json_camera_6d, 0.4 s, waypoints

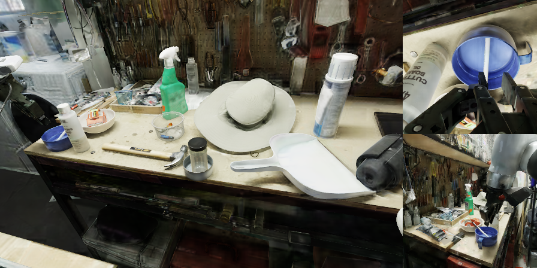R -525 -43 746, 32 66 68, -82 -16 55, 26. Camera 453, -6 -83 -56
{"arm": {"position": [-0.525, -0.043, 0.746], "rotation": [-0.471, 0.733, -0.491, -0.820, -0.160, 0.549], "gripper": 0.026}}

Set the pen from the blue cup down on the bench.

{"arm": {"position": [-0.496, 0.003, 0.803], "rotation": [-0.486, 0.738, -0.468, -0.794, -0.149, 0.590], "gripper": 0.026}}
